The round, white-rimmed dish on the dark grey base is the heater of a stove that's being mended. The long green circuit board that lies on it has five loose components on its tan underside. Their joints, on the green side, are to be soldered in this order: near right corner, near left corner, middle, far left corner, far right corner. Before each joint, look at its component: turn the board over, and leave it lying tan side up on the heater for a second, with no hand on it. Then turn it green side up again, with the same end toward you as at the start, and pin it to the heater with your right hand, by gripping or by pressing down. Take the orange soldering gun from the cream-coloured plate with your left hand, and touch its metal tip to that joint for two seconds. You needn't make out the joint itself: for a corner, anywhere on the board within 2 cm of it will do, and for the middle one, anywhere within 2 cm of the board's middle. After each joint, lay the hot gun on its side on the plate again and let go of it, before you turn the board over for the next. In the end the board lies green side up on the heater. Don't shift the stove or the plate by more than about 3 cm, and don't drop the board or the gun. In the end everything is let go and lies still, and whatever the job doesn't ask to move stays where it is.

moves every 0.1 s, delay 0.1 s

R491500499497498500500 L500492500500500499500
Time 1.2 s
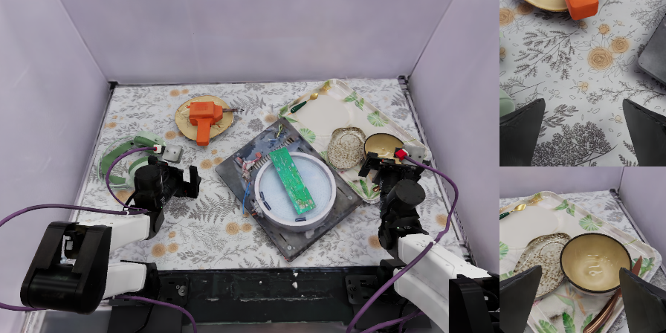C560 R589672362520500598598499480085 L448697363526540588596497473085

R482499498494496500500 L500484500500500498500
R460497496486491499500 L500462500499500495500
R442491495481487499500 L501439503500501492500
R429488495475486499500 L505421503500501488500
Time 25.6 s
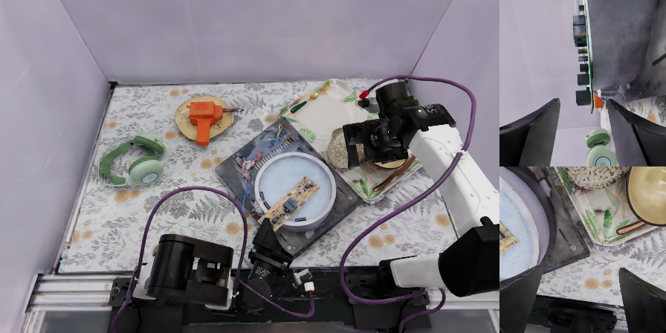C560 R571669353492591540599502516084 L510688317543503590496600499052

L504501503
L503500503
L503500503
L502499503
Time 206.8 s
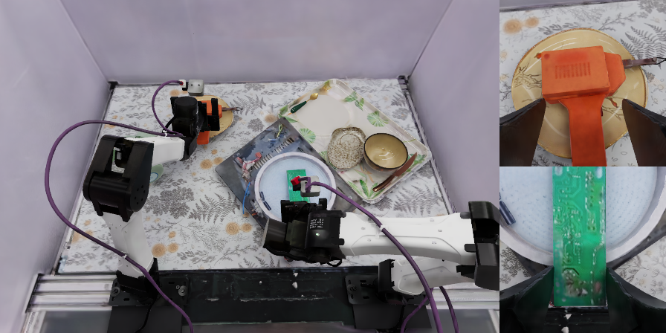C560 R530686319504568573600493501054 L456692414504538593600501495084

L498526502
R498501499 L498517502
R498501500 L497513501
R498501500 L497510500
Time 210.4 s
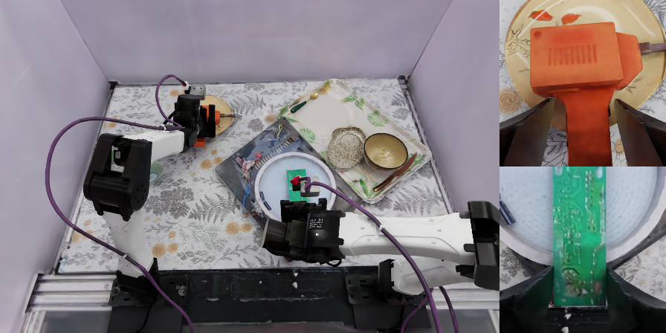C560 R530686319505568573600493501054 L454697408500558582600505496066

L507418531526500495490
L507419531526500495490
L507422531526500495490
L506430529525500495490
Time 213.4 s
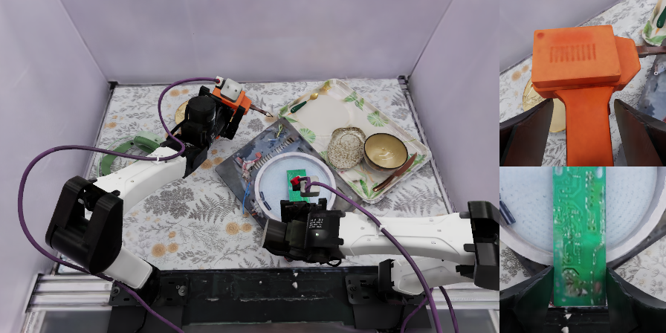C560 R530686319505568573600493501054 L482658387531526591585535461066

L528486440510522522490
L526489449509520518490
L524491456508517514490
L518498468506513510490
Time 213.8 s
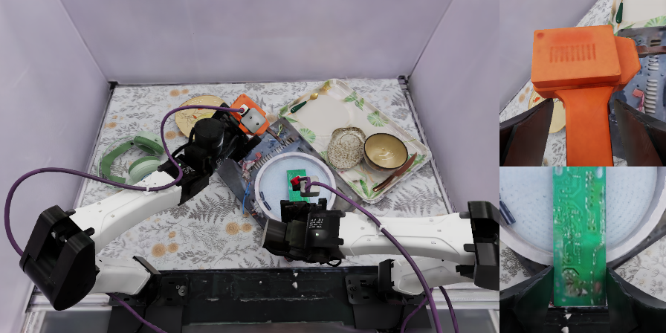C560 R530686319505568573600493501054 L492655371547525585567552447066

L514506476504510508490
L507510485503506506490
L504510491502504504490
L503501495503502501490
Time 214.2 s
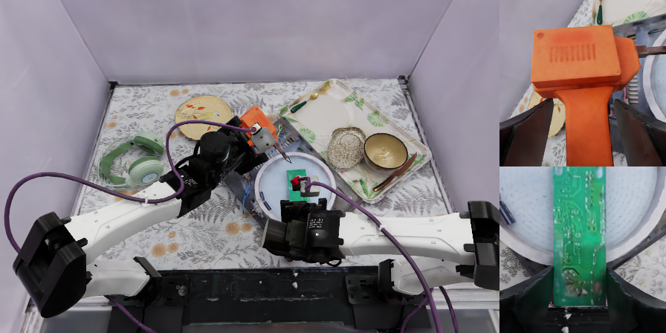C560 R530686319505568573600493501054 L495659364552528581559557442066

L503493498504501499490
L503489499504501498490
L503490499504501498490
L502491499504501499490
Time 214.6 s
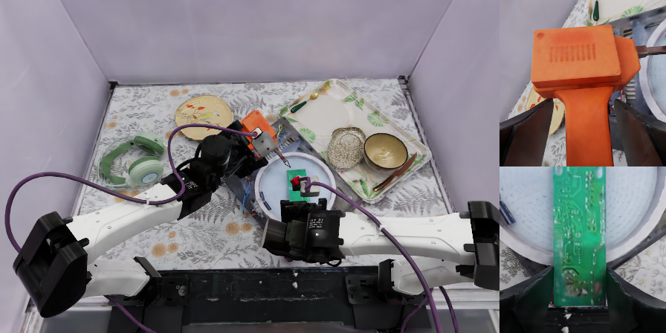C560 R530686319505568573600493501054 L495660364552528581559557443066

L502492499503501499490
L502492499503501499490
L502492499503501499490
L501492500503501498490
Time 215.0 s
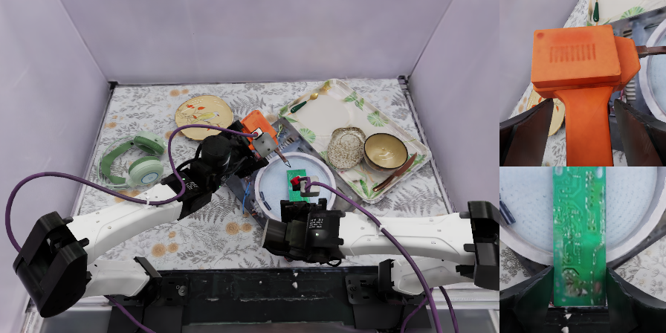C560 R530686319505568573600493501054 L496660364552528581558558443066

L501493500502500498490
L501493501
L501494502
L501495502
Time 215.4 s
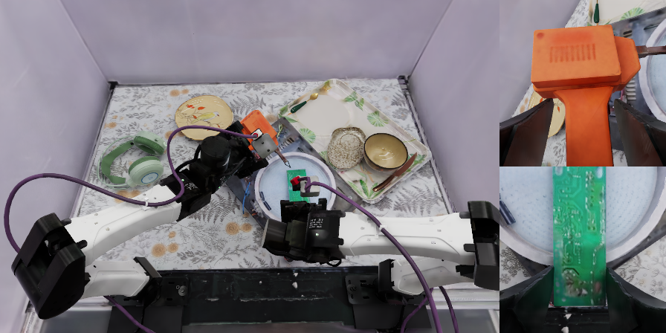C560 R530686319505568573600493501054 L495659364552527581558558443066

L502495502
L501495502
L501495502
L502495502
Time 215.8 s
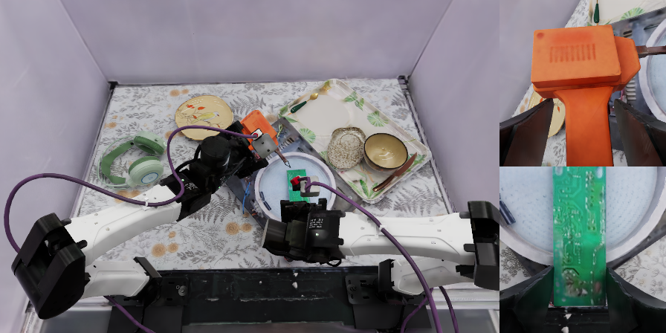C560 R530686319505568573600493501054 L495659364552527581558558443066

L502495502
L501495502
L501495502
L502495502
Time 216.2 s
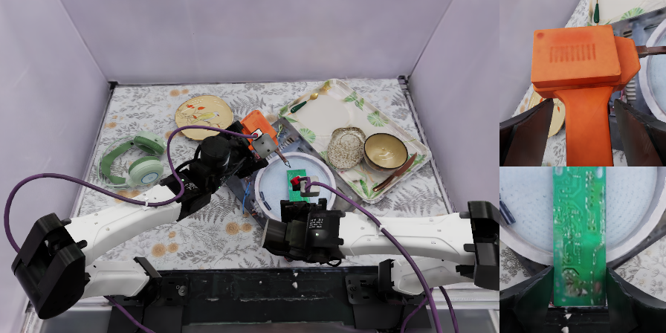C560 R530686319505568573600493501054 L495659364552527581558558443066

L502495502
L501495502
L502498502
L502501502500500500490
L503508502499500501490
L503514503498500502490
L504517503497500503490
L504521504496500504490
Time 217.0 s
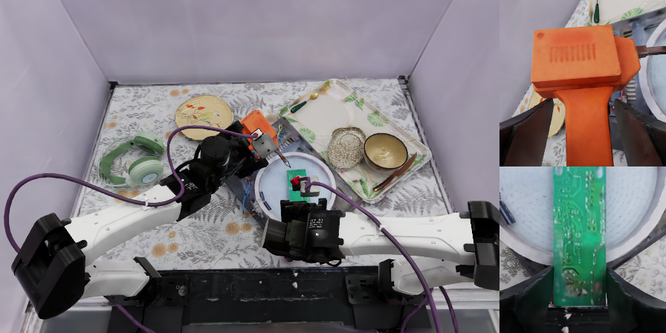C560 R530686319505568573600493501054 L496659364552527581558558443066

L504523503496500504490
L503522502496500504490
L502517502497500503490
L502514501498500503490
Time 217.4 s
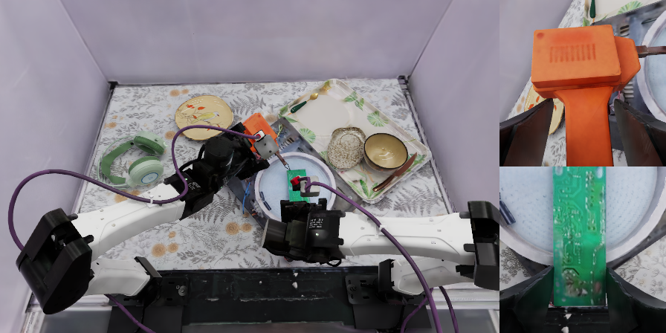C560 R530686319505568573600493501054 L496662364552530580556558441066

L502513501498500502490
L502513501498500502490
L502513501498500502490
L502513501498500502490
L501512501
L501508500
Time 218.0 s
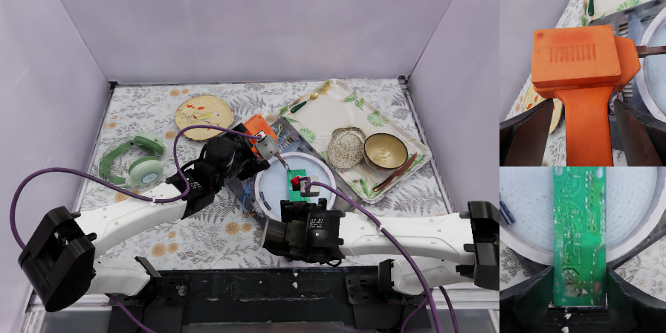C560 R530686319505568573600493501054 L496665365551532580556558441066

L500504499
L500504499
L500504499
L500504499
L499504499
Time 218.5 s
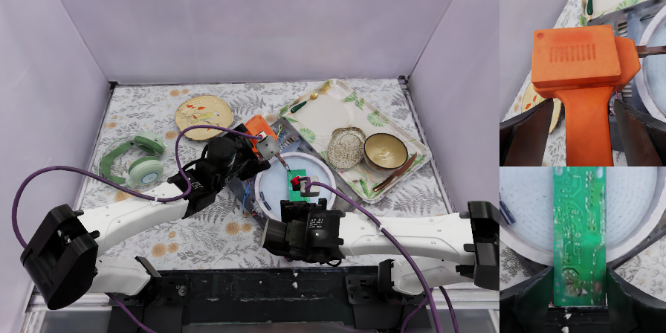C560 R530686319505568573600493501054 L497665365551532580556558441066

L499503499
L499503499
L499503499
L499503499
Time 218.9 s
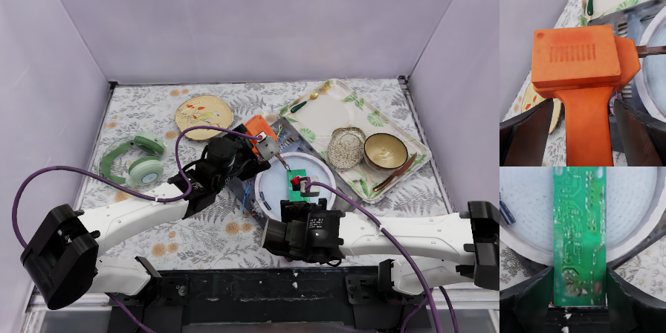C560 R530686319505568573600493501054 L497665365551531580556558441066

L499503499
L499503499
L499503499
L499503499
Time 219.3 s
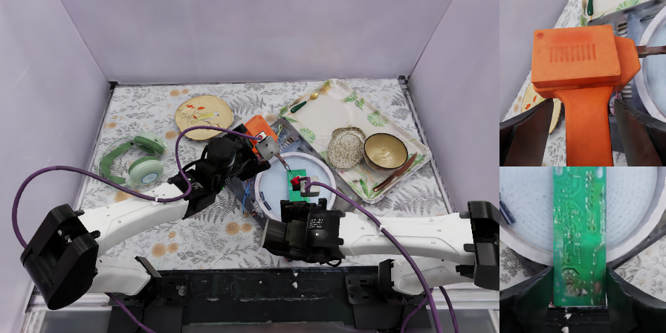C560 R530686319505568573600493501054 L497665365551531580556558441066

L499503499
L499503499
L499503499
L499503499
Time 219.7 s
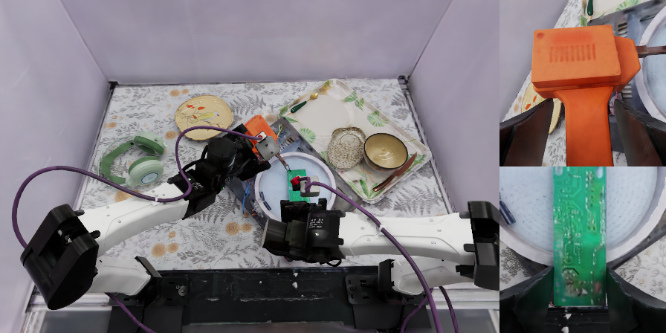C560 R530686319505569573600493501054 L497665365551531580556558441066

L499503499
L499503499
L499503499
L499503499
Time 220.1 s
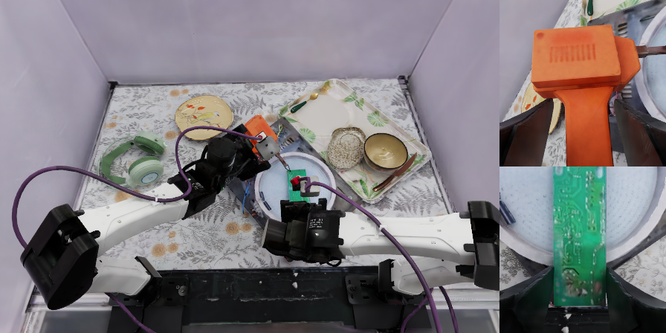C560 R530686319505569573600493501054 L497665365551531580556558441066

L499503499
L499503499
L499502499
L499502499
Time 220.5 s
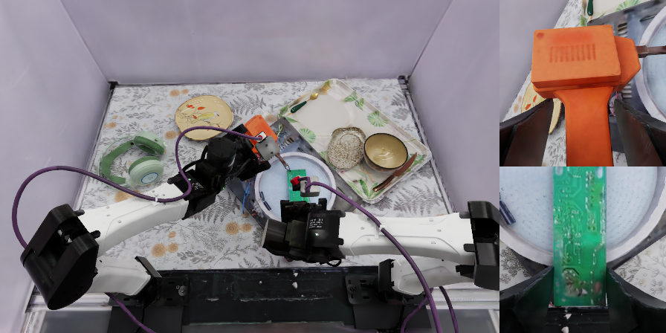C560 R530686319505569573600493501054 L497665365551531580556558441066

L499502499
L499502499
L498496498501500500490
L497489497502500499490
L493470493506500495490
L488450489510500491490
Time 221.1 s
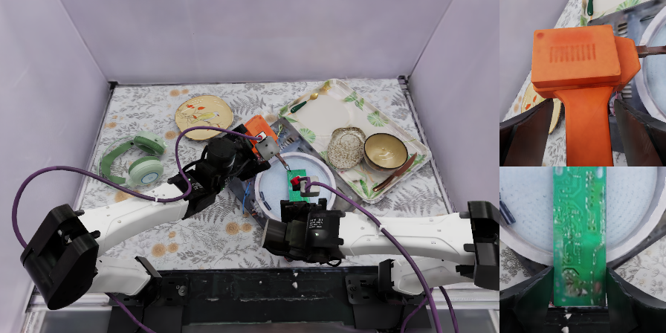C560 R530686319505569573600493501054 L496665364551531580556558441066

L482426495511498488490
L481404504512495485490
L478406535506487484490
L475412562499479484490
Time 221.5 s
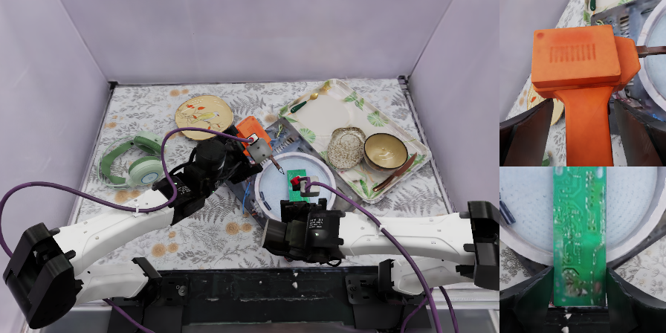C560 R530686319505569573600493501054 L490656362550532581557558442066

R499499500 L468435579495473478490
R499498500 L463467582492470474490
L456497573491470471490
L454510567490470470490
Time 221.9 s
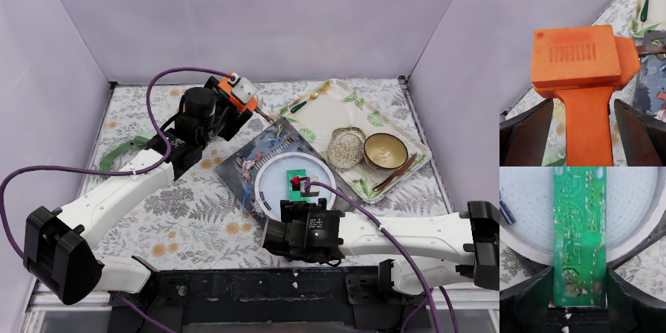C560 R530686319505569573600493501054 L478648386529534589579545457066

L457510563497472468490
L461501564506473466490
L470495558516477467490
L478494555523480468490
